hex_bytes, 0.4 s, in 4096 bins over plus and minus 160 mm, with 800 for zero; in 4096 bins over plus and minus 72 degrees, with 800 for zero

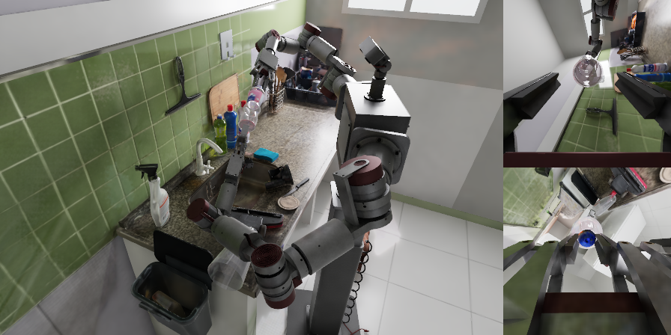R 30 433 1188, -21 34 -92, 84 54 1, 26. L -21 522 967, 22 -34 91, -9 92 37, 82. Camera 1040, 0 56 83, 100 0 0

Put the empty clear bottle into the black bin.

805801802804802806FFF7EE7F684E8107F6805020
